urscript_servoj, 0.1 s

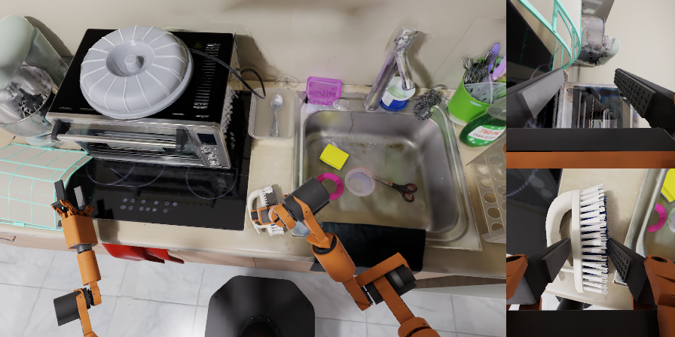R joints 139 -104 -124 -88 12 119 28, 411 -14 196, 29 8 -95, 25 -97 0, 52. L joints -63 -110 63 -121 -145 9 52, 425 581 264, 87 48 10, -15 6 99, 71. Camera 176 -14 1037, 40 7 -91, 9 -100 -4
servoj([2.4238, -1.8211, -2.1571, -1.5439, 0.2083, 2.0819, 0.4886]) # right
rq_move(72) # right
servoj([-1.1046, -1.9277, 1.0986, -2.1199, -2.5245, 0.1522, 0.9016]) # left
rq_move(6) # left

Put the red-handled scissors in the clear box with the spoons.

servoj([2.4522, -1.8293, -2.1423, -1.5533, 0.2176, 2.1245, 0.4862]) # right
rq_move(64) # right
rq_move(0) # left
